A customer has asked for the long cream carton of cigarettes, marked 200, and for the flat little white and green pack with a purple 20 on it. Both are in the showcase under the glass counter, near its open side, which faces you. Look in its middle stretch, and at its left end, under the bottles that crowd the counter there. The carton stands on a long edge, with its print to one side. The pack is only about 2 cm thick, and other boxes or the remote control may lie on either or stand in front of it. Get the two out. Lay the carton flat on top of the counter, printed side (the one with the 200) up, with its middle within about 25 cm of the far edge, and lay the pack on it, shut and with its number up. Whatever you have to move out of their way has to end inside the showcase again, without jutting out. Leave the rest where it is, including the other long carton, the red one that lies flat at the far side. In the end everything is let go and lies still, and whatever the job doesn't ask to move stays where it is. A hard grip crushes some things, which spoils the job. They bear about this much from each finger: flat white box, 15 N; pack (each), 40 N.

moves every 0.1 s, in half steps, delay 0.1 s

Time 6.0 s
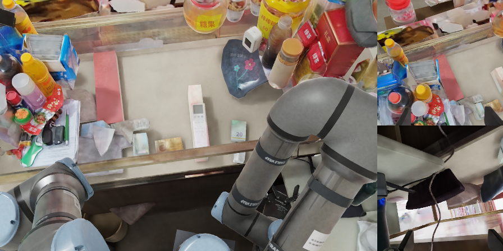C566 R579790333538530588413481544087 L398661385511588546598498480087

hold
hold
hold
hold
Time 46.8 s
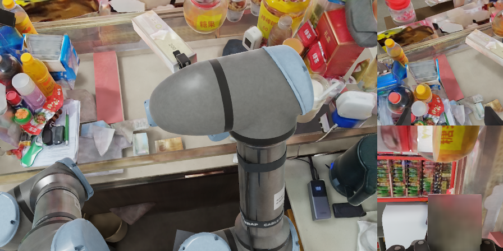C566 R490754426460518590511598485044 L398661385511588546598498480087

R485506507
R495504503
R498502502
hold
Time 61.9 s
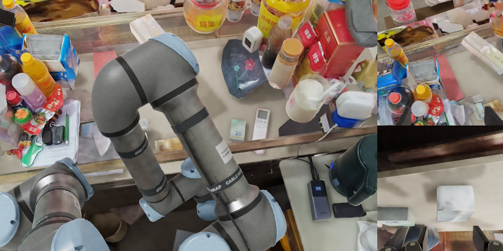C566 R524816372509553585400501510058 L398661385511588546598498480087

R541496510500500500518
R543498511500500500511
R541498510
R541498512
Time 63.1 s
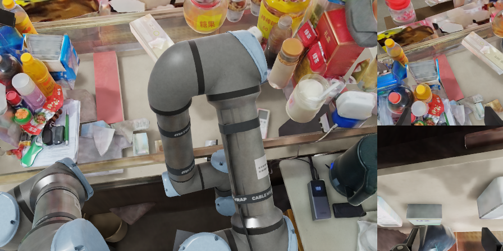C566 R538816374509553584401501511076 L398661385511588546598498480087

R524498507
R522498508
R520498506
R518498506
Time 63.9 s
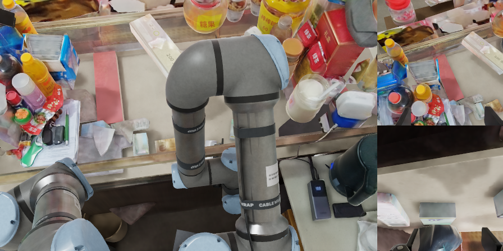C566 R543816376510553584401501511076 L398661385511588546598498480087

R511498504498500500500
R511498504
R509498504
R509498504
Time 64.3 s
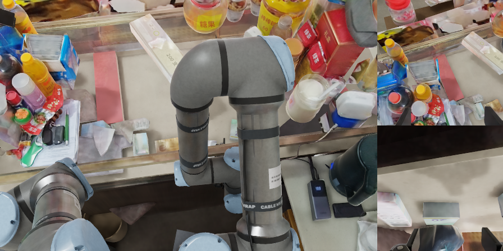C566 R544816376510554584401501511076 L398661385511588546598498480087

R509498504
R509498504
R509498504
R509498504
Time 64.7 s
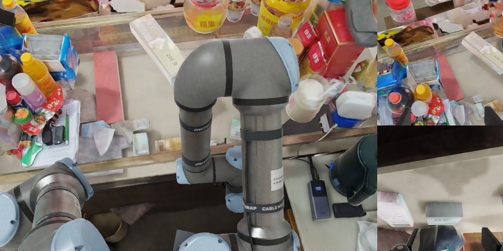C566 R545816376510554584401501511076 L398661385511588546598498480087

R507498505
R507498503
R507498503
R507498503
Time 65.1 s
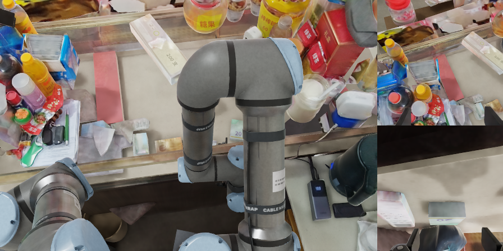C566 R546816376510554584401501511076 L398661385511588546598498480087

R505498503
R503498503
R502498502
hold
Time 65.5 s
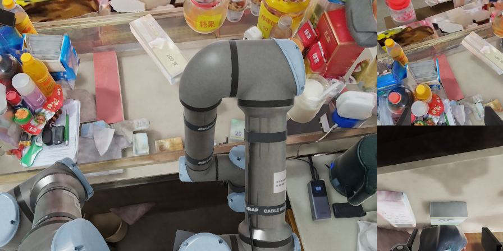C566 R547816376510554584401501511076 L398661385511588546598498480087

hold
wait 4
R500506508
R501510516498498500500
R501516524
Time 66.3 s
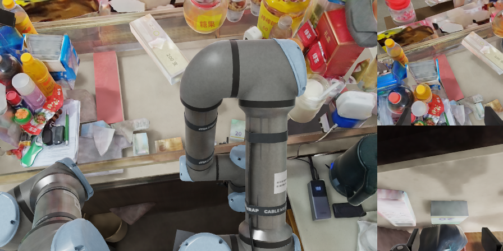C566 R547816377509554584401501511076 L398661385511588546598498480087

R502520528496496501500
R502522530496496499500
R504524530494496499500
R504524530494496499500
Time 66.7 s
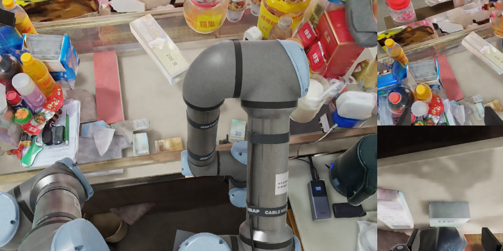C566 R547818381508555583400501509076 L398661385511588546598498480087

R505524532494496501500
R504526530
R504526528
R503522522
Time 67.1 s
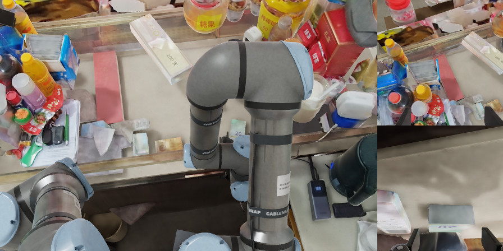C566 R548820385507556582400501508076 L398661385511588546598498480087

R502520520
R502520518
R503520516
R502516512
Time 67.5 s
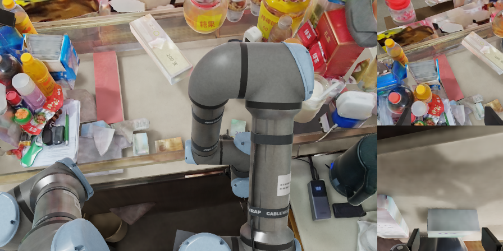C566 R548822388506557582400501507076 L398661385511588546598498480087

R502512508500500500474
R500508502500500500474
R500506500500500500474
R500504498
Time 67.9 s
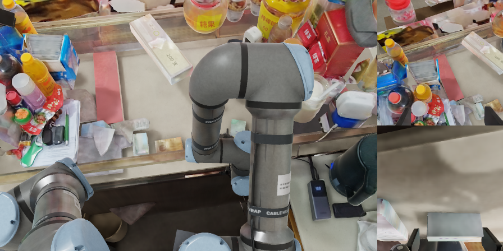C566 R548823389506557582400501507068 L398661385511588546598498480087

R500504498500500500482
hold
hold
R500502498
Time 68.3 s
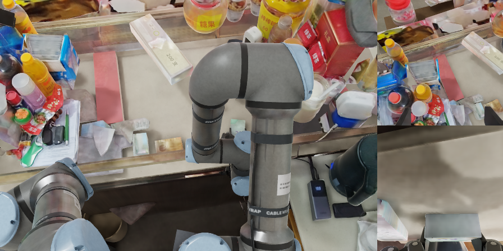C566 R548823389506556582400500507054 L398661385511588546598498480087

R500502498
R500502498
R500502498
R499502496
R499494488
R500486480
R500484480
R499476476502500500490
R499472476
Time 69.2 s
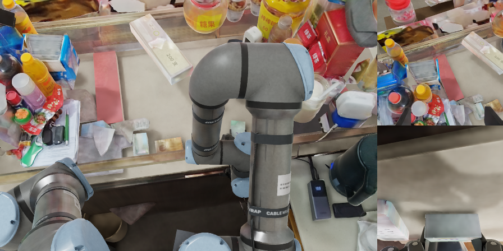C566 R548822387506557582400500507054 L398661385511588546598498480087

R497476478
R499482484
R498488492
R499492496
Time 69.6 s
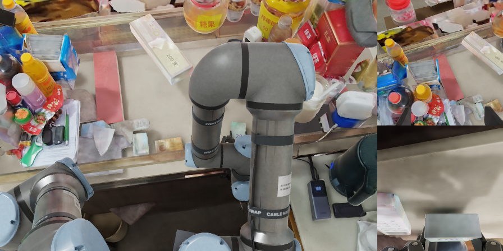C566 R548820384506556583400501507054 L398661385511588546598498480087

R500494498
R500496500
hold
hold
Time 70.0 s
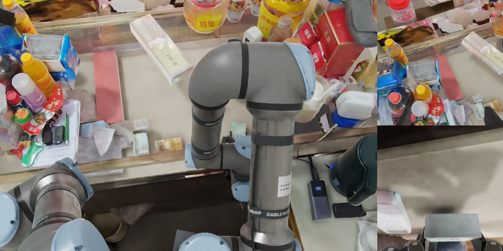C566 R548819384506556583400501507054 L398661385511588546598498480087

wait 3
R505496493
R515486472498496498490
R528468441493490497490
R540448399491484498490
R546424359489480498490
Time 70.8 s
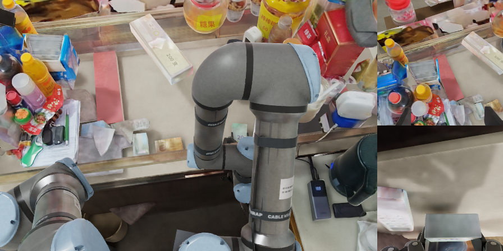C566 R550817380505557582400501505054 L398661385511588546598498480087

R540402324490476500490
R524382297493474504490
R502366281499472506490
R492394328501480506490
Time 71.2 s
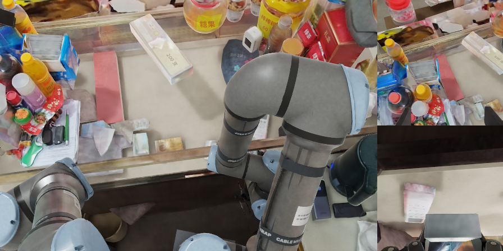C566 R555805359497560580400501495054 L398661385511588546598498480087

R472388332506480507490
R457386344511482506490
R446382350513484505490
R443388369515486505490
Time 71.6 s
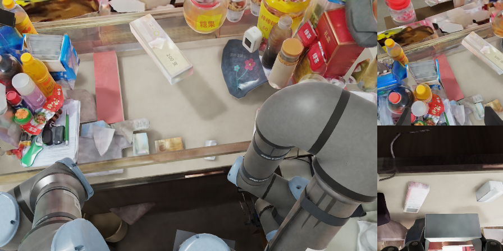C566 R552791338488558581401499487054 L398661385511588546598498480087

R450410400515490505490
R463440434511494504490
R478464462507496503490
R488482480
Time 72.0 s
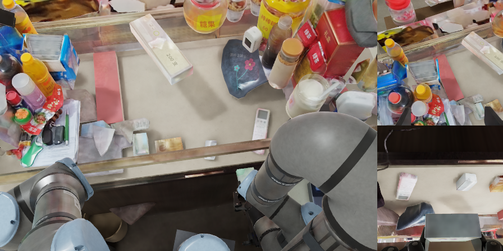C566 R547781327484553583402498483054 L398661385511588546598498480087

R494492491
R497496495
hold
hold
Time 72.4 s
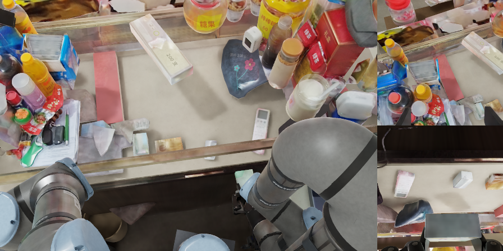C566 R546780326483553583402498482054 L398661385511588546598498480087

hold
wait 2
R498490511500498498490
R490464531502492498490
R477428556501482496490
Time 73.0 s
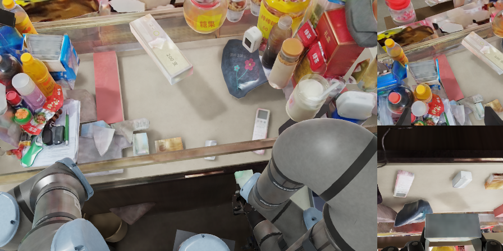C566 R546779326483553583402498481054 L398661385511588546598498480087

R457390579503474495490
R441362588503468495490
R430356582503468495490
R436376563503472497490
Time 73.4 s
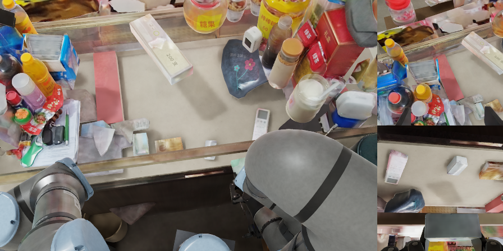C566 R541766335475552582404500471054 L398661385511588546598498480087

R451412541502480498490
R470446523502488500490
R484470512500494500490
R493486506
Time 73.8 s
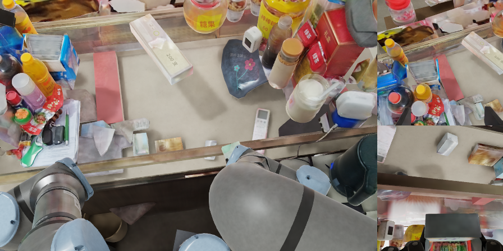C566 R535756340469552580407501463054 L398661385511588546598498480087

R497494503
R498498502
hold
hold
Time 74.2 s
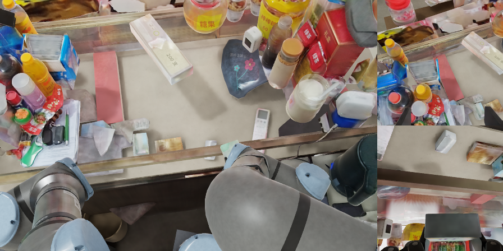C566 R534755340468552579407501463054 L398661385511588546598498480087

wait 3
R502500510
R504498540500496500490
R508496584498494498490
R505494638498488498490
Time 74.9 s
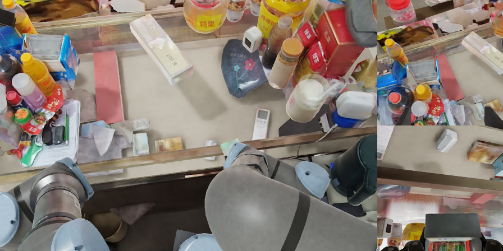C566 R535755343468552579407501462054 L398661385511588546598498480087

R495492695496484499490
R475492747496482499490
R474494704496484499490
R447496730496482499490
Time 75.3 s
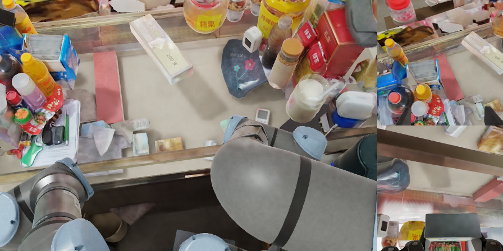C566 R534754367463553576410501456054 L398661385511588546598498480087

R415500753495480497490
R423500705496484499490
R388504730496482499490
R353506742496482499490
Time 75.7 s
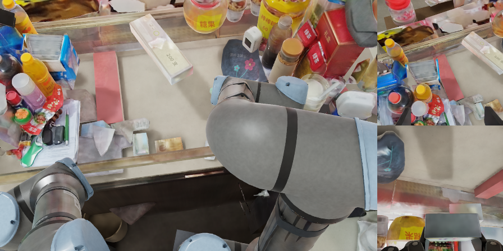C566 R526753394458555573414501450054 L398661385511588546598498480087

R373506693496486499490
R341508704498484498490
R317510696498482498490
R350510652498486498490
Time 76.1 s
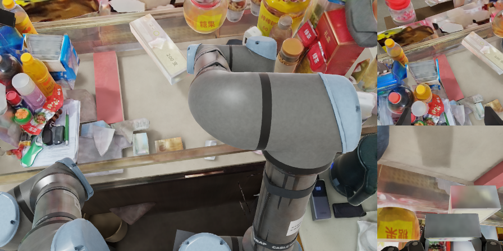C566 R509754420454556569417501444054 L398661385511588546598498480087

R333512646498486498490
R331512630498486498490
R338512614498488498490
R365510588500490500490
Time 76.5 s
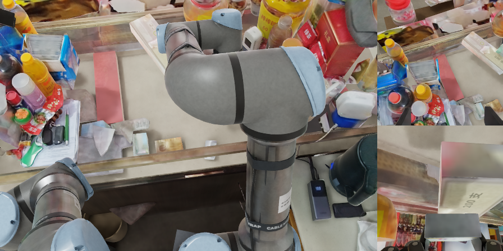C566 R489755438450557566421501439054 L398661385511588546598498480087

R406508557500494500490
R444506532
R471506516
R485504507
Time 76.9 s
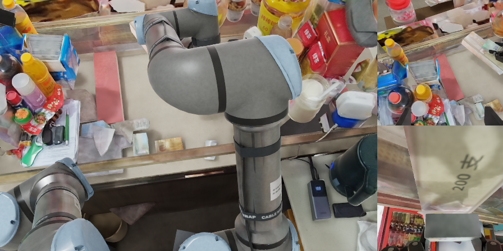C566 R478756445448556565422501437054 L398661385511588546598498480087

R495504503
R498504500
hold
hold
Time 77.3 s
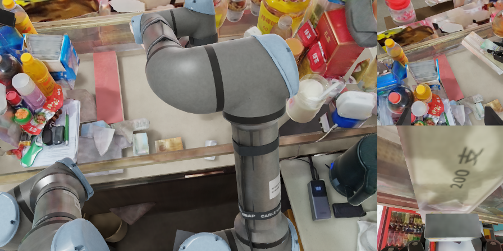C566 R477756445448557564422501437054 L398661385511588546598498480087

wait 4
R500506500
R500514500
R500516500
R500520500
R500520500
